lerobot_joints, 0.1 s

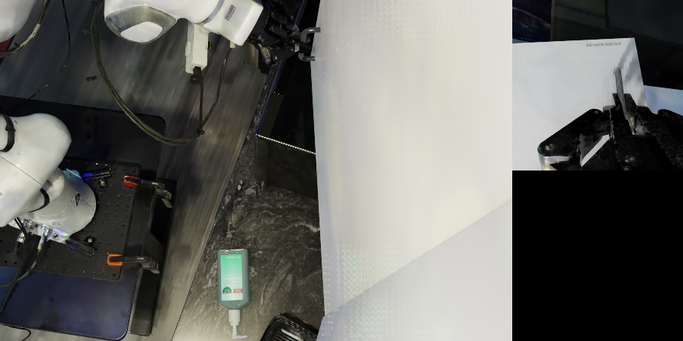R joints -26 -35 39 -117 21 134 1, 531 215 581, 70 10 -71, -12 99 2, 10. Camera 519 -290 1517, -4 28 -96, 99 13 0
{"j1.pos": -26.1, "j2.pos": -35.2, "j3.pos": 38.7, "j4.pos": -117.1, "j5.pos": 20.8, "j6.pos": 133.6, "j7.pos": 0.7, "grip.pos": 11}

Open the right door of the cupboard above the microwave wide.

{"j1.pos": -18.8, "j2.pos": -43.2, "j3.pos": 31.3, "j4.pos": -124.8, "j5.pos": 24.2, "j6.pos": 131.4, "j7.pos": -6.4, "grip.pos": 0}
